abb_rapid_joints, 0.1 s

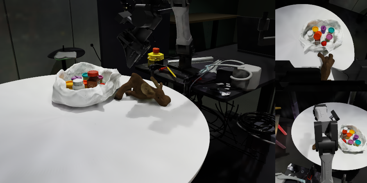R joints 25 114 101 -70 37 77, 391 108 159, 34 -50 -80, -82 -57 1, 73. Camera 918 874 414, -54 -76 -37, -82 58 0
MoveAbsJ [25.0,114.1,100.9,-69.8,36.7,77.4], vmax, fine, tool0;
g_MoveTo 73.0;

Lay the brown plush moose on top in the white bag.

MoveAbsJ [31.2,109.4,95.0,-76.9,34.5,90.9], vmax, fine, tool0;
g_MoveTo 73.8;
